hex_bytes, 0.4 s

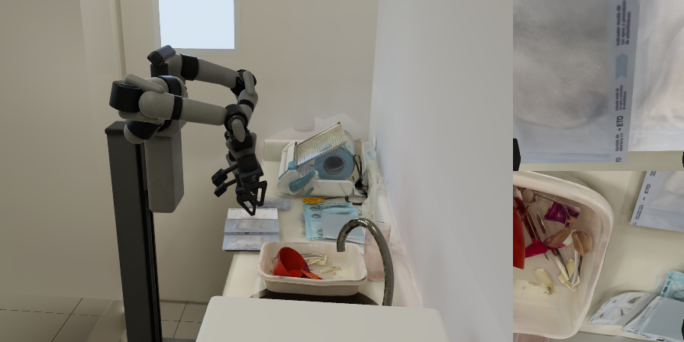R 2 606 1448, 26 97 5, -16 -1 99, 89. L -12 751 1695, 27 96 -2, 5 1 100, 82. Camera 829, 0 34 94, 100 0 0

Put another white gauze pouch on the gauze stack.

80080080080080080003481B73A7E78108047E114D
